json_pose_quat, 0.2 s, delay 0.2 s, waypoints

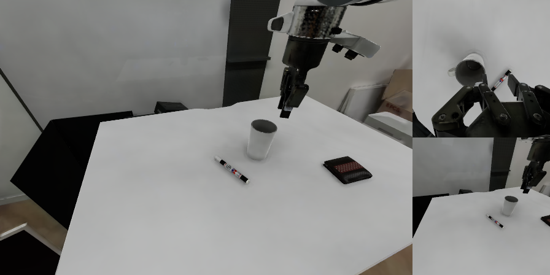R 575 49 221, 2 -2 -100, -84 55 -3, 42. Camera 284 389 427, 73 -30 -61, -37 -93 2
{"arm": {"position": [0.575, 0.049, 0.221], "rotation": [0.004, -0.477, 0.879, -0.014], "gripper": 0.042}}

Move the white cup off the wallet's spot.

{"arm": {"position": [0.600, 0.053, 0.187], "rotation": [0.015, -0.531, 0.847, -0.028]}}
